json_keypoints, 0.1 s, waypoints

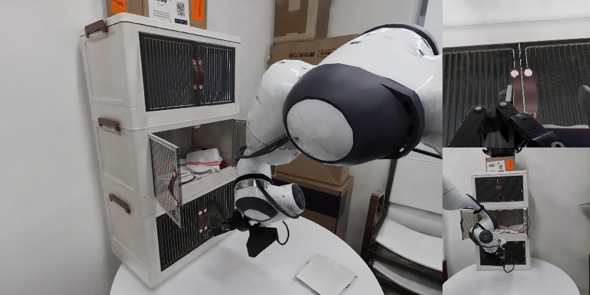R 697 71 169, 75 28 -60, -31 95 6, 72. Camera 57 406 650, 85 -46 -26, -48 -87 -1
{"arm": {"points": [606.8, 37.7, 240.4, 711.1, 27.6, 166.0, 683.0, 115.0, 171.6]}}

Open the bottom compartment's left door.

{"arm": {"points": [616.0, 45.1, 233.6, 722.1, 28.4, 162.9, 696.0, 116.9, 163.2]}}
